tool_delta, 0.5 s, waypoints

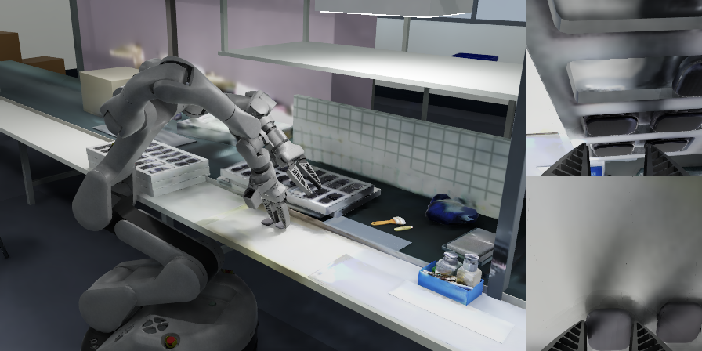R 61 785 1695, 29 91 31, -73 0 68, 35. L 167 680 1737, 59 66 -47, 68 -9 73, 44. Camera 810, 0 34 94, 100 0 0

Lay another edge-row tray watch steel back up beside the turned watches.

R502500503500500500512 L509499501500500500499
